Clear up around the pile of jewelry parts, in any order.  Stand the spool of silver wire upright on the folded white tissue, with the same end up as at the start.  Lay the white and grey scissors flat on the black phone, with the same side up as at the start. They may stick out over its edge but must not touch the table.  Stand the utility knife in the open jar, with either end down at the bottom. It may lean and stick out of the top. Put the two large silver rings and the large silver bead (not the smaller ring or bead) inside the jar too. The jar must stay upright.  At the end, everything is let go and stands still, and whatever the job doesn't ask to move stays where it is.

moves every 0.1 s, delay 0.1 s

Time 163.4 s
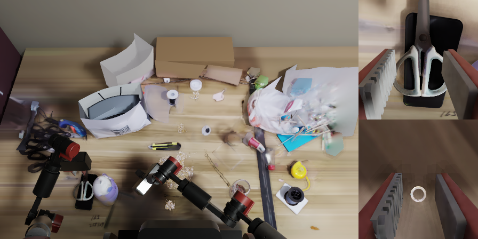C562 R457831351465590527561500580022e545759297 L390813352500600493600501503033e373770297

hold
R500501500
R500503500
R500503500
R500503500
R500503500
R500502500
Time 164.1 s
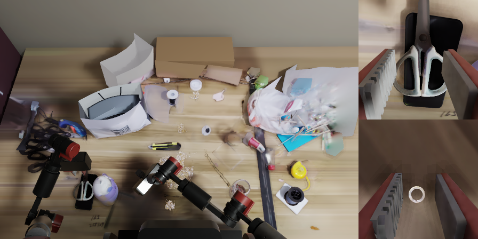C562 R457832351465590527561500579022e544758297 L390813352500600493600501503033e373770297

R500503500
R500503500
R500500500
hold
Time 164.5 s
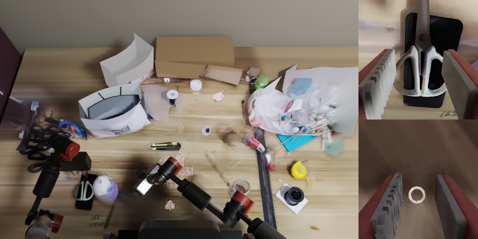C562 R457832351465590527561500579022e544758297 L390813352500600493600501503033e373770297

R500500500
R501499499
R501499499
hold
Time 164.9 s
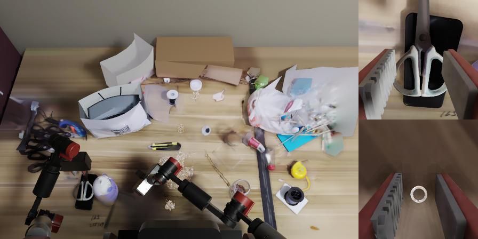C562 R457832351465590527561500580022e545759297 L390813352500600493600501503033e373770297

hold
hold
R501501500500500500486
R500501500500500500486
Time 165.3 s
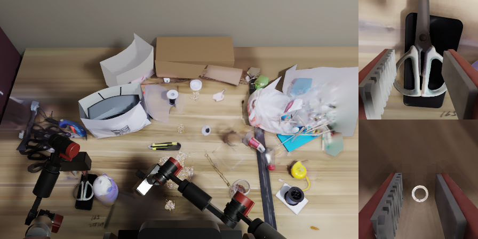C562 R457832351465590527561500580018e545759297 L390813352500600493600501503033e373770297

R500501500500500500494
hold
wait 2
R501492500
R502484500
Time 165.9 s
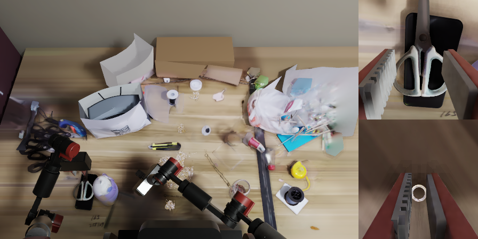C562 R457832351465590527560500580010e546760297 L390813352500600493600501503033e373770297

R517480498499500499500
R532476496498500497500
R547475494497501496500
R557476492497501496500
